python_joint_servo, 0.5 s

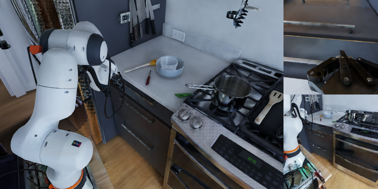R joints 46 33 6 -111 -76 152 100, 448 507 -97, 56 5 -83, -24 96 -11, 0. Camera 77 -434 720, 37 65 -66, 87 -49 -1
arm.servo_j([0.801, 0.580, 0.106, -1.943, -1.323, 2.646, 1.751])
arm.gripper.move(0.000)

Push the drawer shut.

arm.servo_j([0.856, 0.450, 0.115, -2.103, -1.332, 2.620, 1.831])
arm.gripper.move(0.052)
